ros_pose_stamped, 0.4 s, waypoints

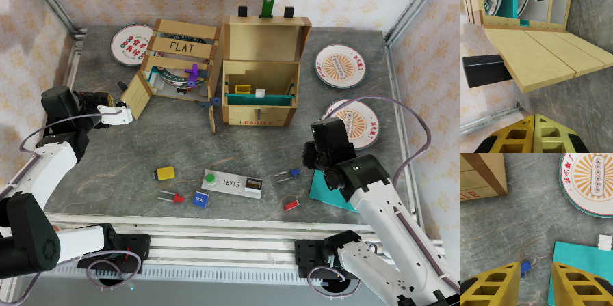R 258 -247 134, 49 -5 -87, -14 -99 -2, 28. L 404 341 132, 82 -11 -56, -56 -2 -83, 0. Camera 10 -29 844, 32 2 -95, 3 -100 -1
right_pose: {position: {x: 0.2579, y: -0.2468, z: 0.1335}, orientation: {x: 0.964, y: -0.070, z: 0.257, w: 0.007}}
right_gripper: {position: 0.0276}
left_pose: {position: {x: 0.4044, y: 0.3407, z: 0.1324}, orientation: {x: -0.610, y: 0.637, z: -0.369, w: 0.293}}
left_gripper: {position: 0.0000}

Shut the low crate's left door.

right_pose: {position: {x: 0.2576, y: -0.2466, z: 0.1334}, orientation: {x: 0.964, y: -0.069, z: 0.256, w: 0.007}}
right_gripper: {position: 0.0278}
left_pose: {position: {x: 0.4026, y: 0.3368, z: 0.1269}, orientation: {x: -0.608, y: 0.647, z: -0.365, w: 0.280}}
